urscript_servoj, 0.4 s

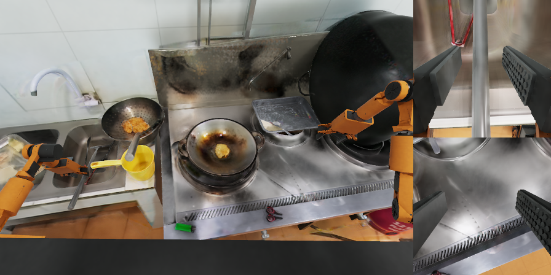R joints 142 -58 -96 -78 28 114 10, 547 -510 243, 26 -6 -96, -24 -97 -1, 71. L joints -100 -74 92 -77 -15 73 -7, 504 577 -23, 24 2 -97, 14 -99 1, 44. Torso joints 40. Base. Camera 59 1 858, 62 -3 -79, 0 -100 4
servoj([2.4839, -1.0125, -1.6709, -1.3677, 0.4912, 1.9926, 0.1788]) # right
rq_move(6) # right
servoj([-1.7420, -1.2964, 1.6026, -1.3452, -0.2580, 1.2728, -0.1146]) # left
rq_move(100) # left
set_torso([0.040])
set_base([0.000, 0.000, 0.0000])

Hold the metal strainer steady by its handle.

rq_move(0) # right
servoj([-1.7124, -1.2421, 1.5517, -1.6574, -0.3042, 1.5636, -0.1512]) # left
rq_move(92) # left
set_base([0.000, 0.000, -0.0001])
